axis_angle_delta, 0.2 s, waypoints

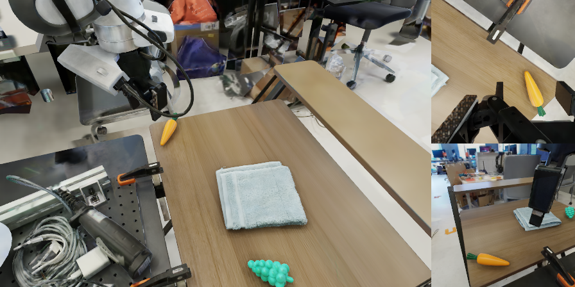R 351 196 158, 5 11 -99, -62 78 5, 63. Camera 364 -329 531, 20 70 -69, 96 -27 0

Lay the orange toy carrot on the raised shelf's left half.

position: 1.6 2.9 -2.7; rotation: 0.29 -0.31 0.91 3.4; gripper: 6.2
